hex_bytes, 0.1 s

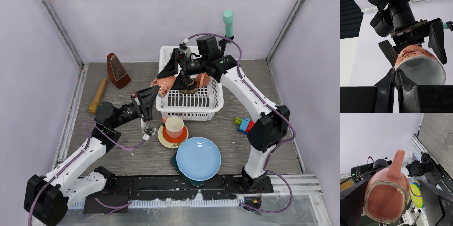R -32 609 491, -95 31 2, 31 95 8, 78. L -58 585 433, 92 -18 36, 7 95 31, 5. Camera 958, -2 87 50, 100 2 0

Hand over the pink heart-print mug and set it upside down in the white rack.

8008008008008018082477FA7E78058077EC803FFF
